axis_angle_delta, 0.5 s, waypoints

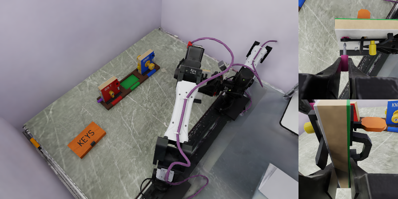R 131 -122 203, 86 51 2, 50 -82 -27, 20. L 171 -55 289, 32 -63 -70, -86 -50 6, 13. Camera -47 446 939, 36 -41 -84, -75 -67 0

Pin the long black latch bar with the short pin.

right position: 0.1 -0.1 -0.1; rotation: 0.14 -0.56 -0.81 0.4; gripper: 0.0
left position: 0.3 -0.8 0.1; rotation: -0.28 0.86 0.42 1.1; gripper: 0.0
